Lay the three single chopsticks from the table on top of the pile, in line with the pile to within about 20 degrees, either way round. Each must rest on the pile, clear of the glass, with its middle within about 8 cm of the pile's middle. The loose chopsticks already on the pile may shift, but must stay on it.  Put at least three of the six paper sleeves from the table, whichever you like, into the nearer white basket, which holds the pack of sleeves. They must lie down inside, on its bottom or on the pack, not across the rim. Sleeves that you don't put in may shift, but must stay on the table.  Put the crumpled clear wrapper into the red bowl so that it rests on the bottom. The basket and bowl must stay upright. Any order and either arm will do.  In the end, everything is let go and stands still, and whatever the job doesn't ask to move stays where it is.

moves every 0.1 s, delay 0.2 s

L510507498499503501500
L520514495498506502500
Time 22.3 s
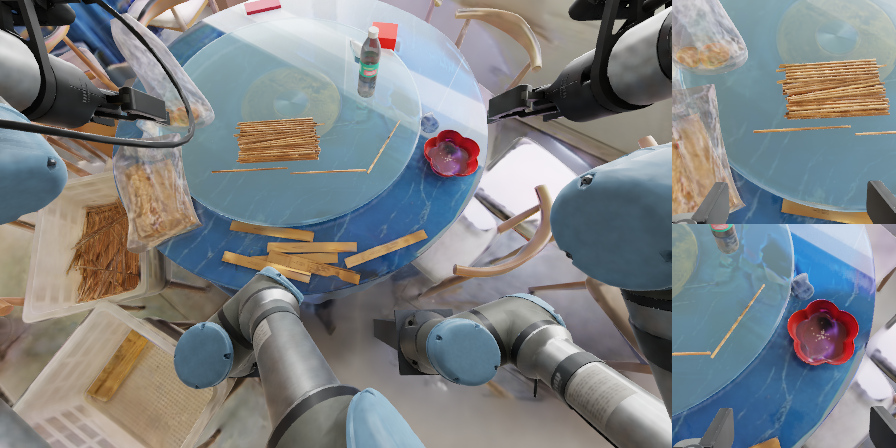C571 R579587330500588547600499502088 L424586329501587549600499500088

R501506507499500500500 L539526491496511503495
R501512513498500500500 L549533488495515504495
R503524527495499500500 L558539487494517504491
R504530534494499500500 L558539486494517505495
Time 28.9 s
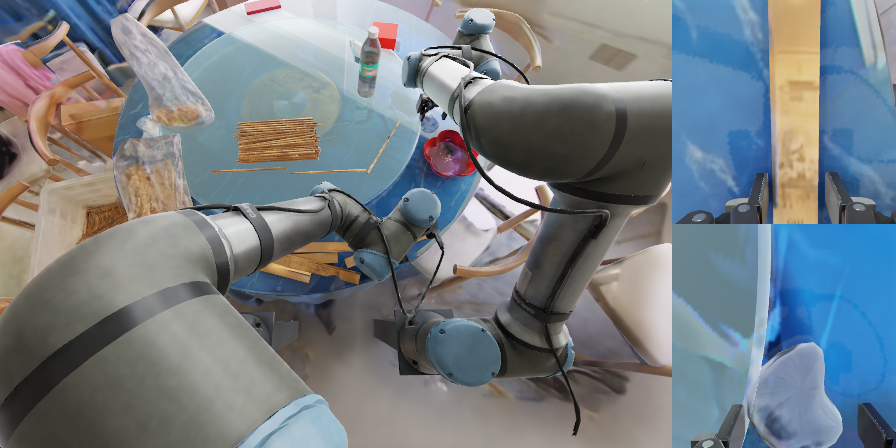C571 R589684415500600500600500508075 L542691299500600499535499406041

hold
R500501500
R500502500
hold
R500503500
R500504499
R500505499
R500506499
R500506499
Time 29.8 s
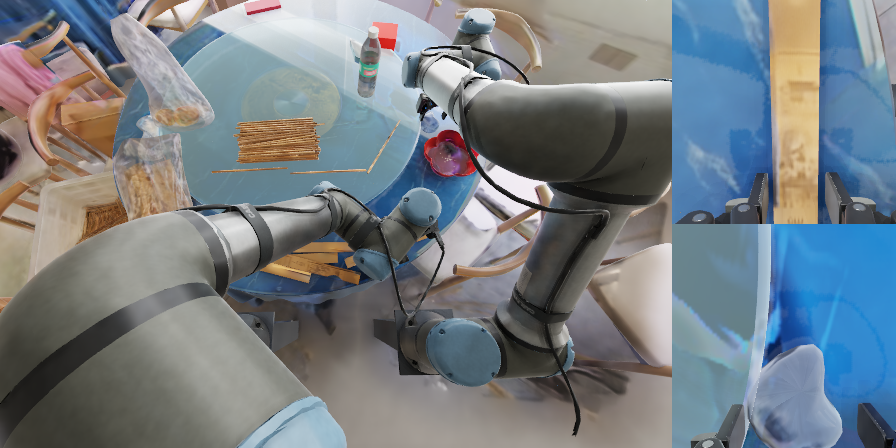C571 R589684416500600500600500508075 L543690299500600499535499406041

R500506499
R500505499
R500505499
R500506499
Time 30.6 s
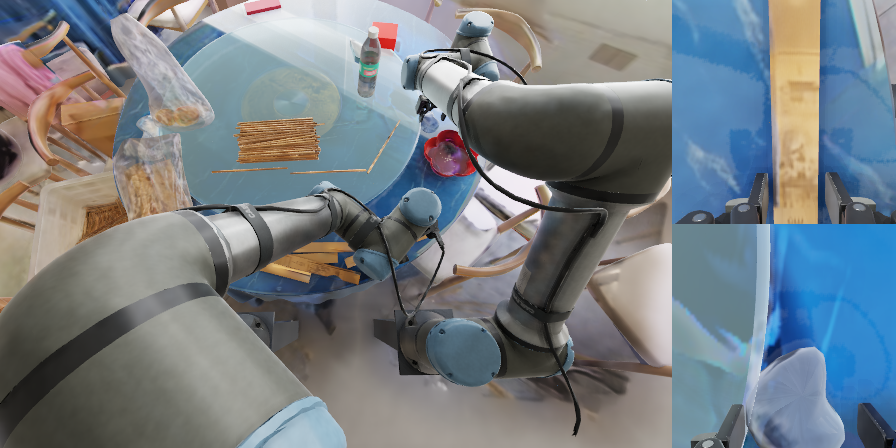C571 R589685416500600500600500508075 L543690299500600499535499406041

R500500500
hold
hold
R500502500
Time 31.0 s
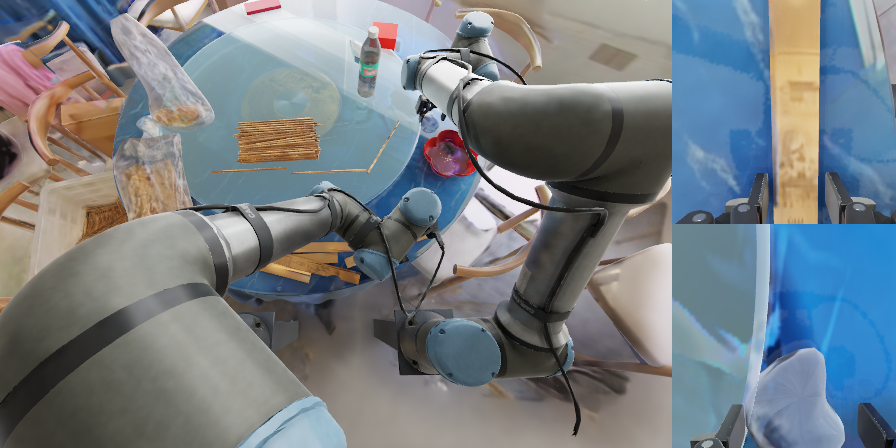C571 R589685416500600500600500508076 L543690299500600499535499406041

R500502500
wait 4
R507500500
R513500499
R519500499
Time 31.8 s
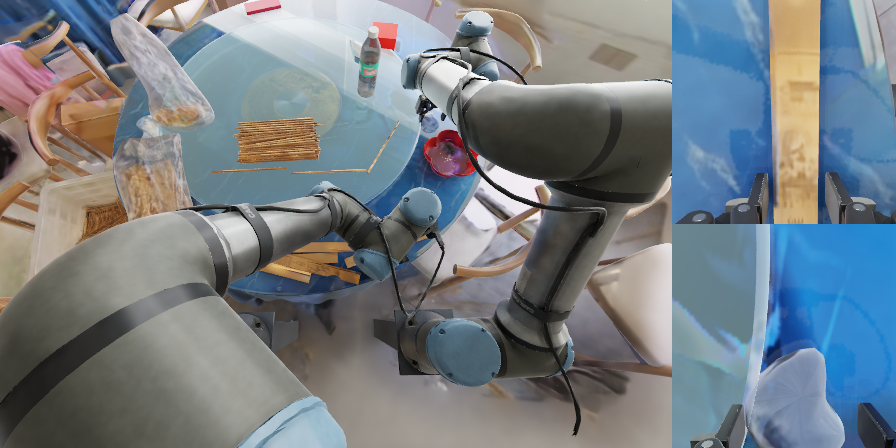C571 R589685416500600500600500508076 L543690299500600499535499406041

R519500500
R512500501
R505500500
R500503500
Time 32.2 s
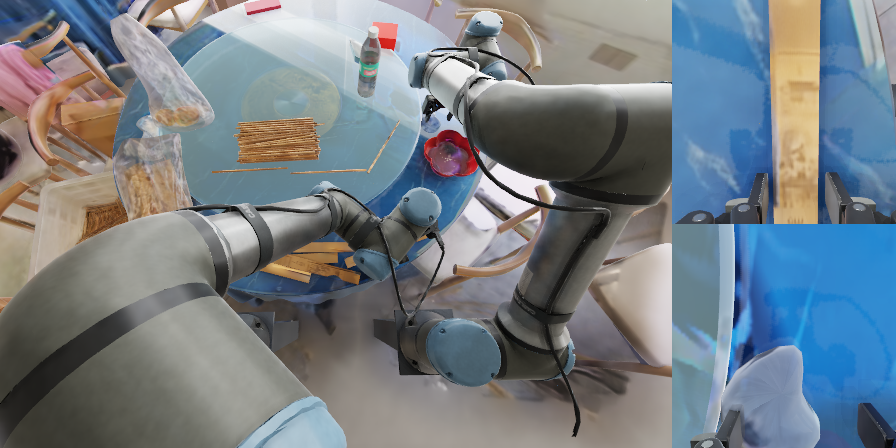C571 R595685416500600500600500508076 L543690299500600499535499406041

R500507500
R500509500
R500510499
R500506499501500500460
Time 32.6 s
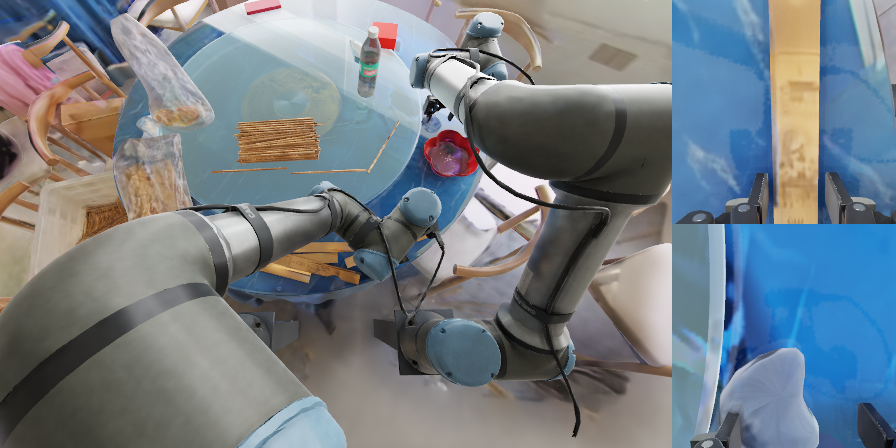C571 R595687416500600500600500508076 L543690299500600499535499406041

R499504499501500500460
R497501499500500500460
R496498500500500499460
R494498499500500500460
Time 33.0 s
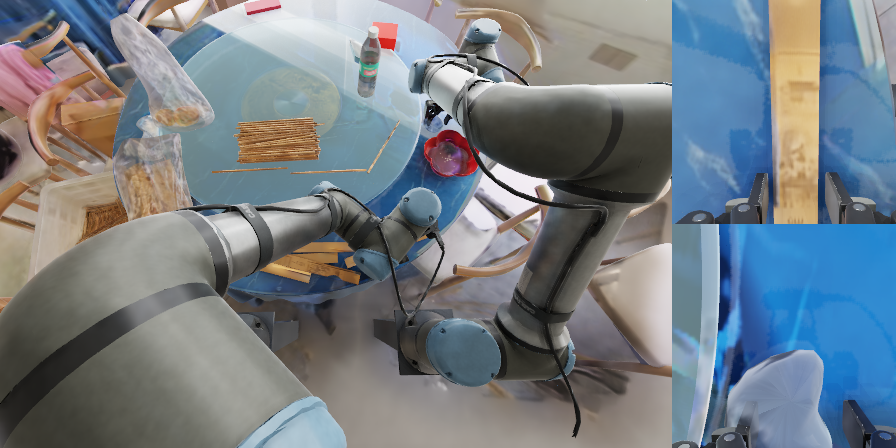C571 R595689416500600500600500508051 L543690299500600499535499406041

R494498499500500500464
R496498500500500500465
R498498500500500500465
hold
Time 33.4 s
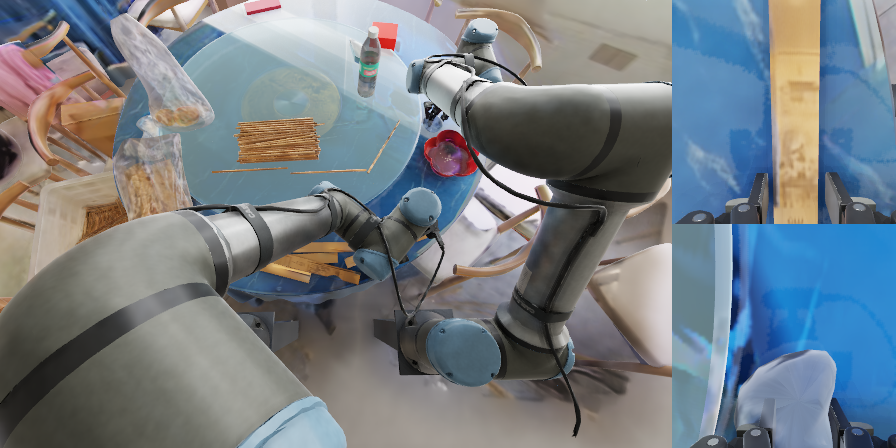C571 R593689415500600500600500508035 L543690299500600499535499406041

hold
hold
hold
hold
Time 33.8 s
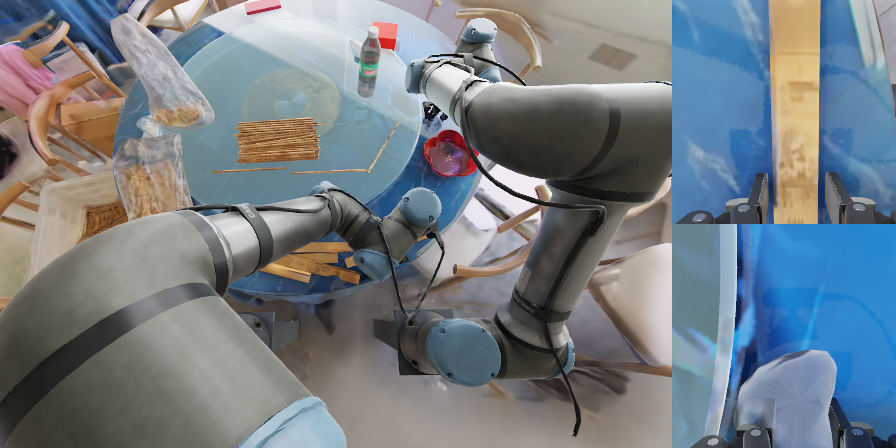C571 R593689415500600500600500508035 L543690299500600499535499406041

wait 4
R500490500 L500499500
R500480500 L500497500
R501462498 L500497500500500500487
R501452497 L500498500500500500487
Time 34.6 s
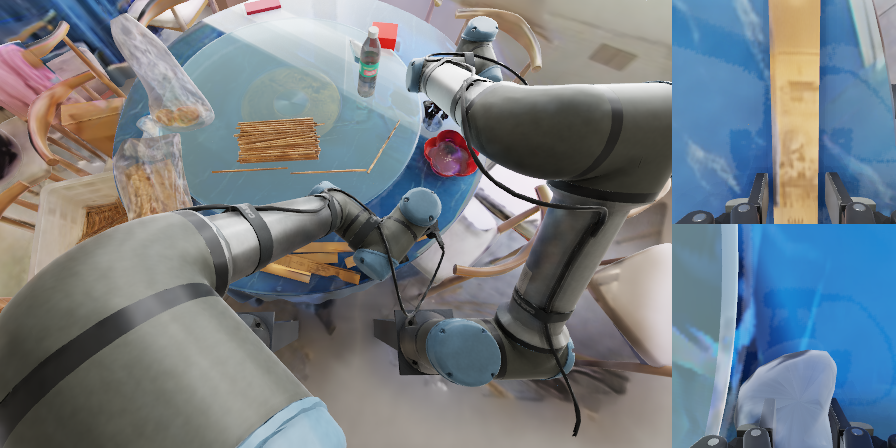C571 R593687415500600500600500508035 L543690299500600499535499406041

R505456481 L500500500500500500460
R508467466 L500499500500500500471
R512484447 L501493500500500500473
R513493442 L501488500500500500488
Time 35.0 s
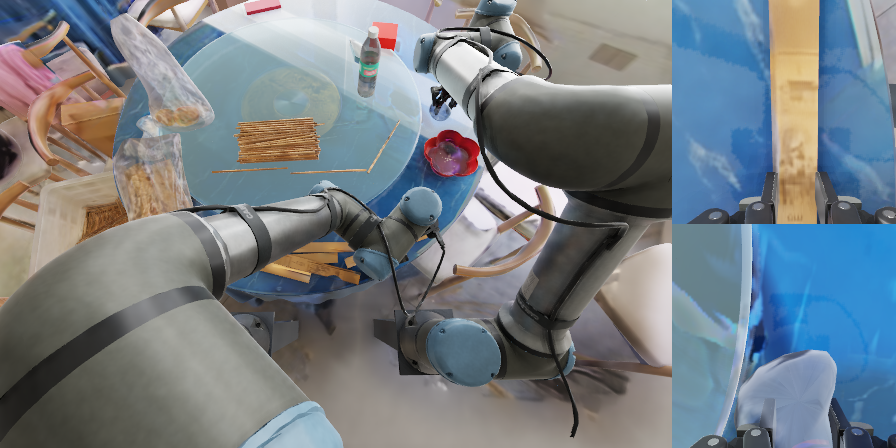C571 R594672411500600500600500508035 L543689299500600499535499406020

R514501438 L500475500
R513502441 L500467499
R510507455 L500465500
R507511469 L500471500
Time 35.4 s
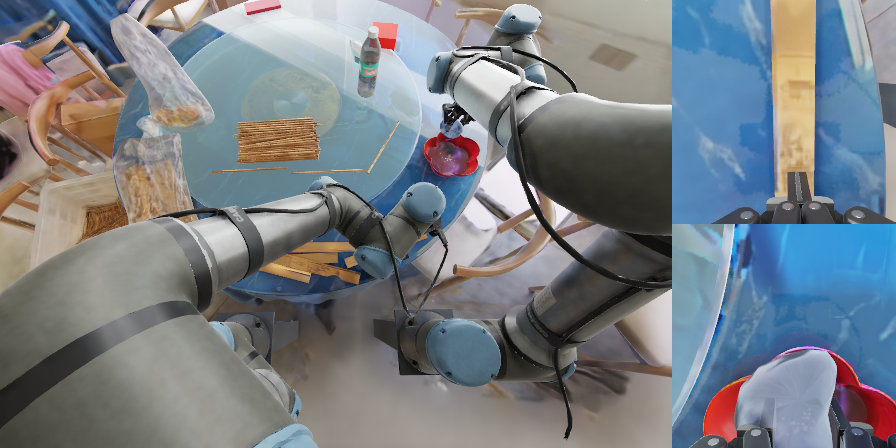C571 R599669390500600500600500508035 L543683299500600499535499406000

R503509487 L500484499
R501504495 L500493500
hold
hold
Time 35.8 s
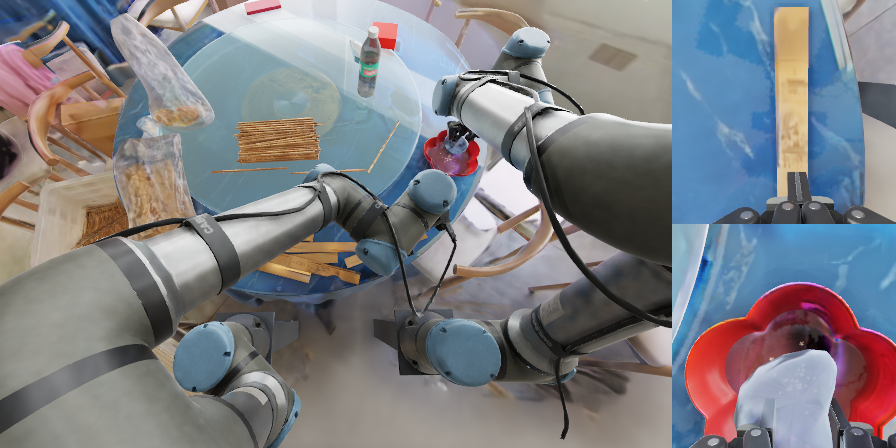C571 R601672380500600500600500508035 L543674299500600499535499406000

R501512500 L500508499500500500540
R501522500 L500515500500500500540
R501533499 L499522499500500500540
R500534499 L499523499500500500528
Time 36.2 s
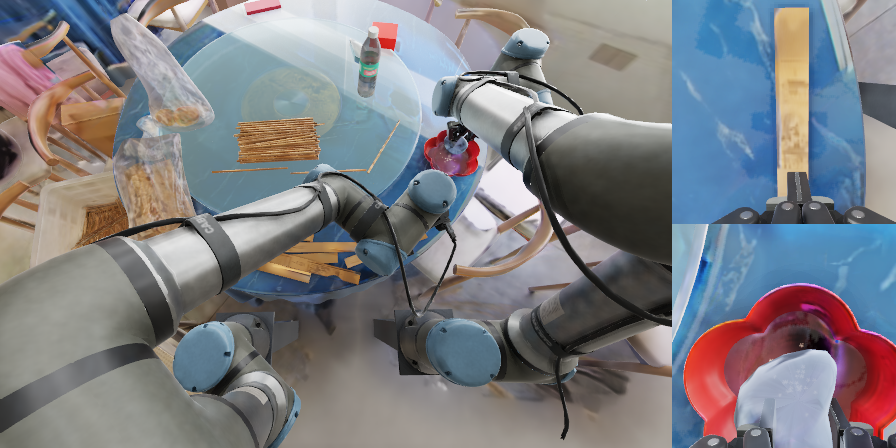C571 R601673380500600500600500508035 L543675299501600500535499406007

R500529499 L499525499500500500515
R500521499 L500526500
R500511499500500500527 L500522499
R500506499500500500527 L499518499
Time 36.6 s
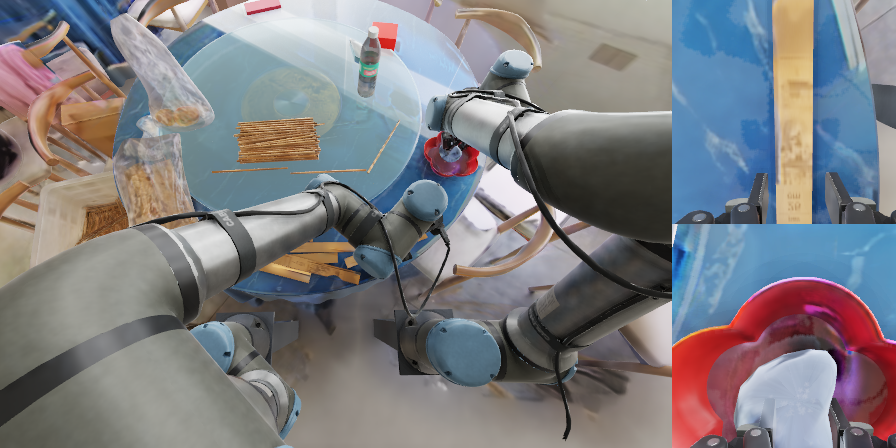C571 R601684380500600500600500508035 L543683299501600500535500406041

R500502499500500500527 L499513499
R500502499500500500520 L499511499
R500502498500500500507 L500506499
L499503499
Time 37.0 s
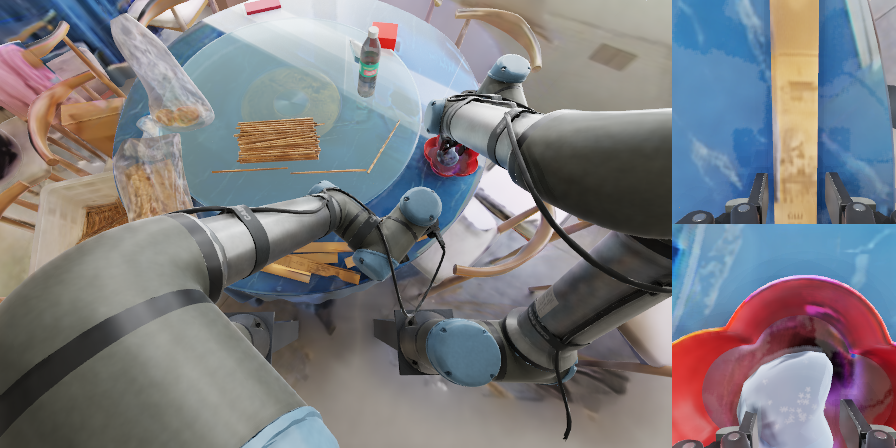C571 R601686380500600501600500508059 L543689299501600500535500406041

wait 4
L500502500
L500502500
L500502500500500500460
L500500500500500500460
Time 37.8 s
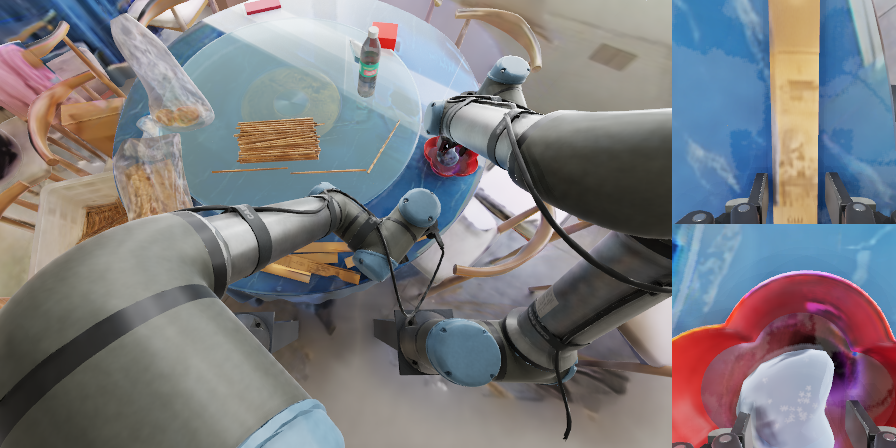C571 R601686380500600501600500508062 L543690299501600500535500406041

L500500500500500500460
L500500499500500500470
L500494500500500500470
L500488500500500500470
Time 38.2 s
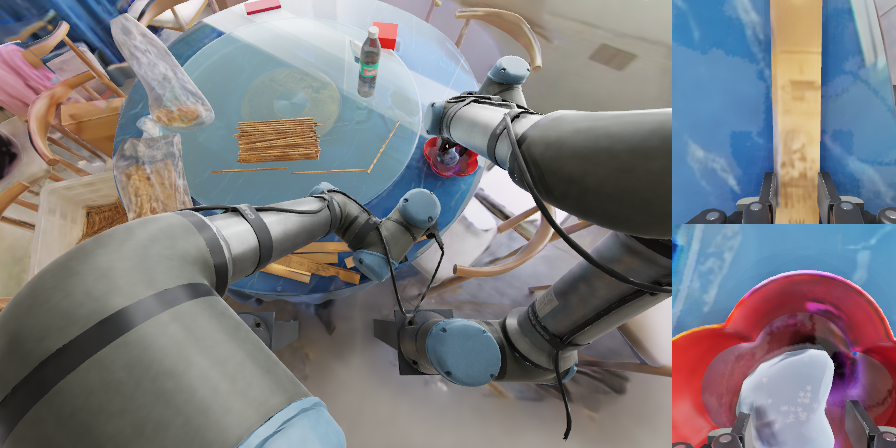C571 R601686380500600501600500508062 L542690299501600500535500406030

L501473500
L501463500
L501461501
L501468500
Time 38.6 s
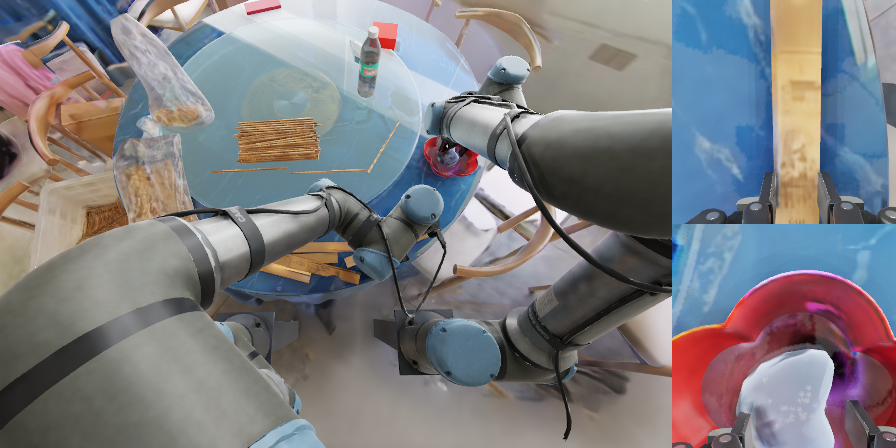C571 R601686380500600501600500508062 L542685299500600500535499406030

L501482500
L501492500
hold
hold
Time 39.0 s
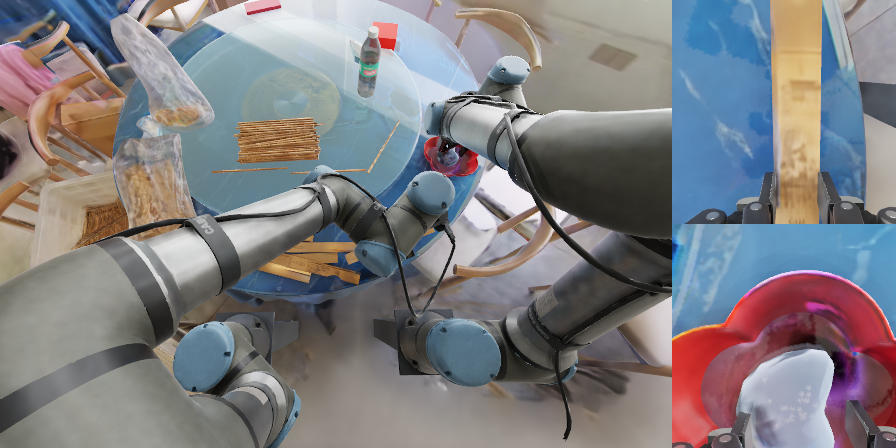C571 R601686380500600501600500508062 L542675299501600500535500406030

R500488500 L488498501500497500490
R500476500 L475497502500494500490
R495456502500505500500 L452497504500489500490
R490447503500509500500 L439497505500487500490
R468456506500515499489 L429496506500485500490
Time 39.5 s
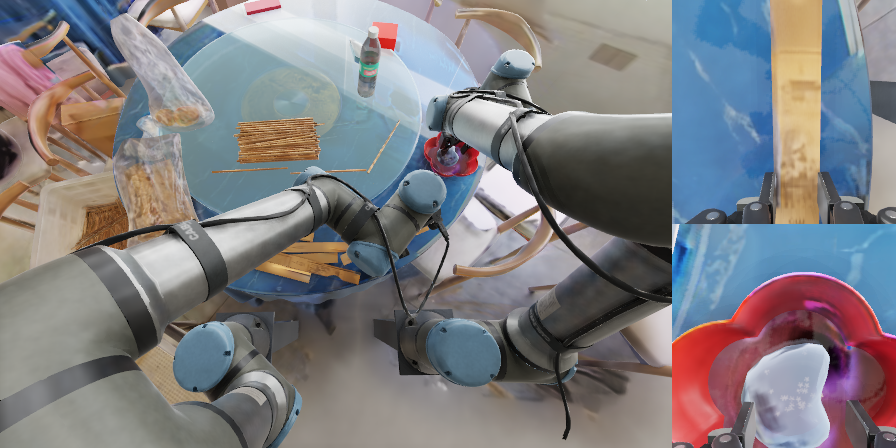C571 R601681379500600501600500507062 L537674300501600500539500408030

R449473508500517500489 L429495506500485500490
R433490511500520500483 L428495505500484500490
R431495512500520500493 L427495505500484500490
R429500512500520500487 L428496505500484501490
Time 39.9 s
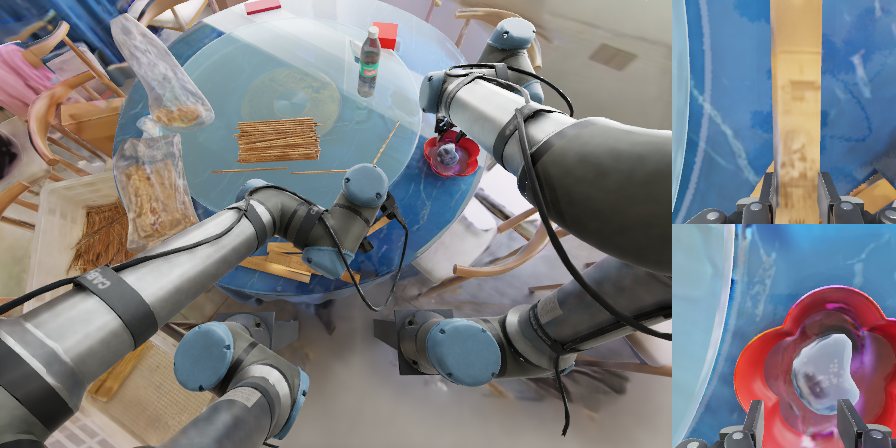C571 R588667382500600500599500489051 L511672302501600500556500417030

R429501511500520500492 L428496505500484501490
R430503510500520500486 L428496505500484500490
R431505511500520500492 L427496504500484500490
R450514508500513500493 L427496503500484500490
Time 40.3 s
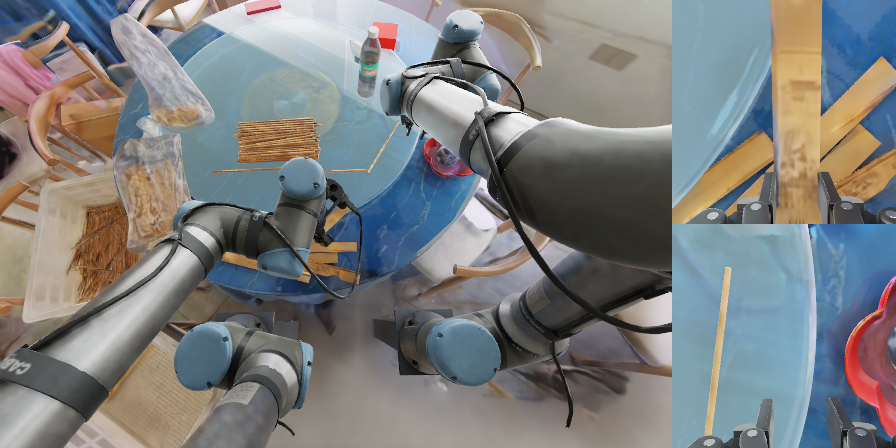C571 R563666386500600501593500463038 L485671304500600500572500430030

R468521506500506500500 L428496501500484500490
R488516502 L427497499500484500490
R495508500 L428497498500485500490
L428498495500485500490
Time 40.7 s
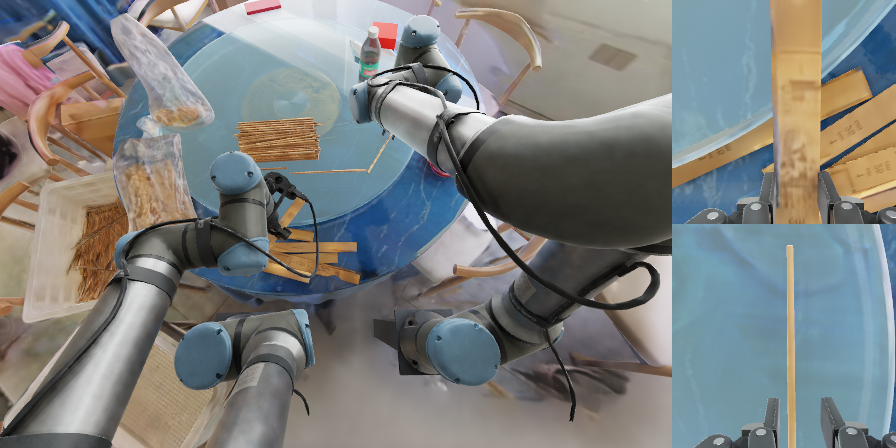C571 R546671389500600501587500450031 L458669305500600500585500447030

L429497493500484500490
L429498489499484500490
L429498487499484500490
L430499483500485500490
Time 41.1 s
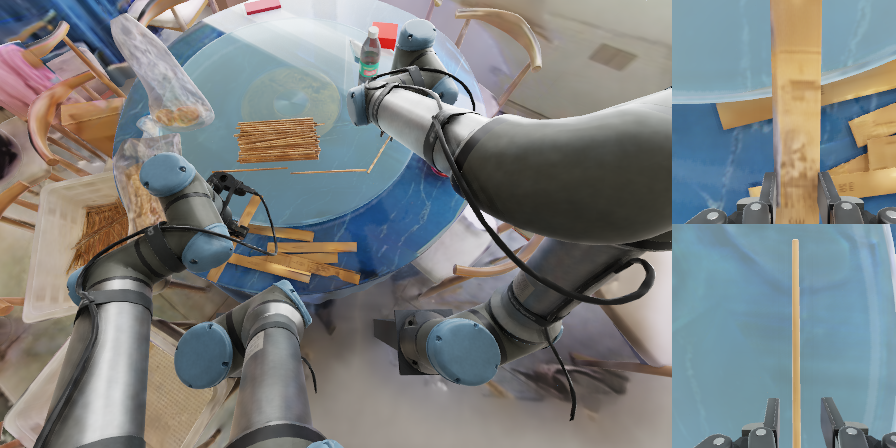C571 R546672389500600501587500450031 L431668304500600501594500465030

L430500480500484500490
L432501474500484500490
L434502470500484500490
L437504464500484500490
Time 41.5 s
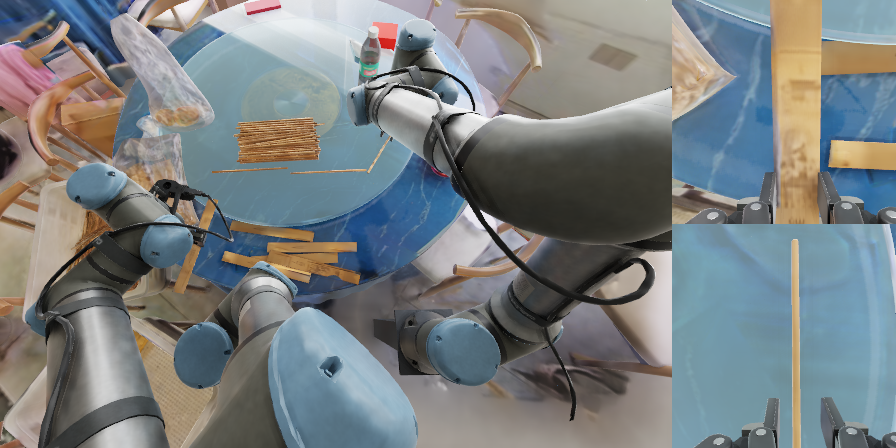C571 R546672389500600501587500450031 L405667298500600500599500484030

L439506462500484500490
L443509456500483500490
L445510453500482500490
L450513449500481500490
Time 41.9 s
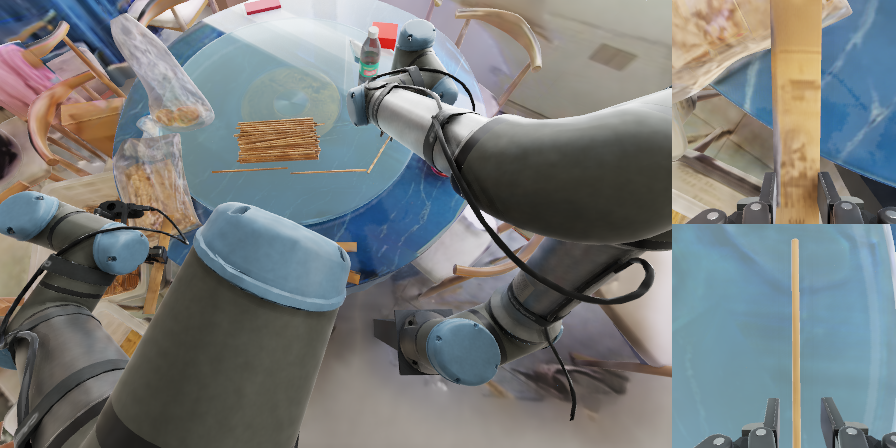C571 R545672389501600501587500450031 L382669285499600500600501505030

L453515447500481499490
L458517444500481500490
L461519442500481500490
L468522439500481500490
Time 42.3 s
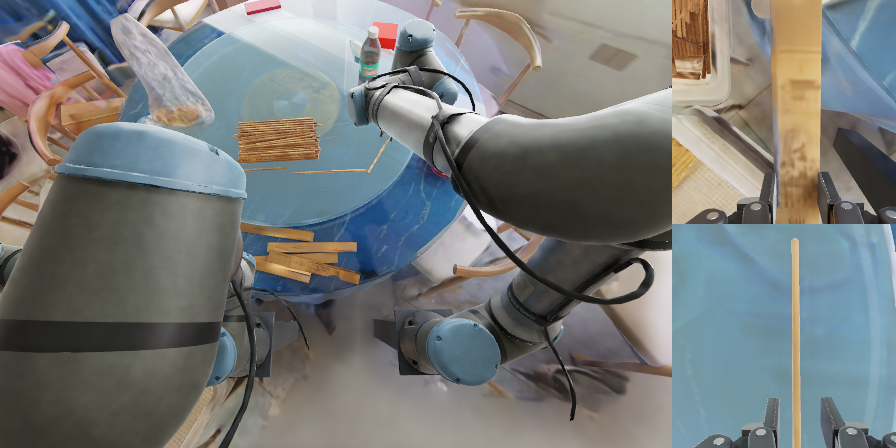C571 R545672389501600501587500450031 L363674266500600500596500529030

L473524437500481499490
L478526436500481500490
L480527436500482500490
L485530435500481500490
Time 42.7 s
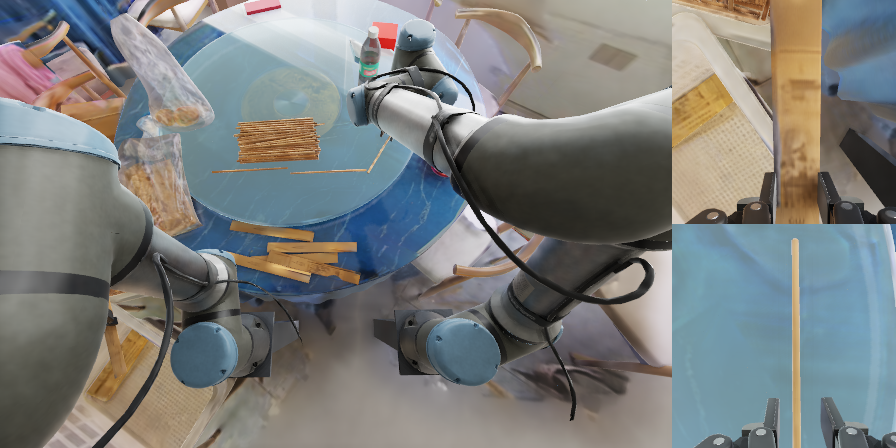C571 R545672389501600501587500450031 L351682244500600500586500551030

L487530435500481499490
L490531435500481500490
L492531435500481500490
L495532436501481500490
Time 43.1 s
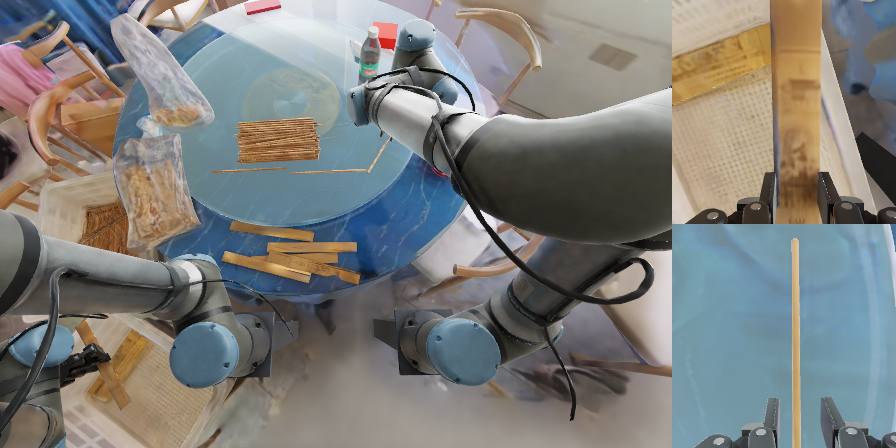C571 R545672389501600501587500450031 L345692220500600499571501570030

L496532437501481500490
L498526450500486500490
L499521462500489500490
L500510481500495499490
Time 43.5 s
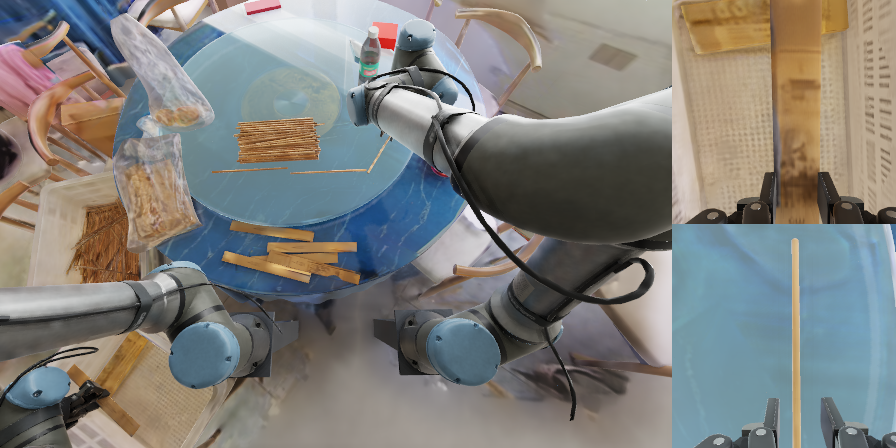C571 R545672389501600501587500450031 L343704196499600500553500585030

L500505491
hold
hold
hold
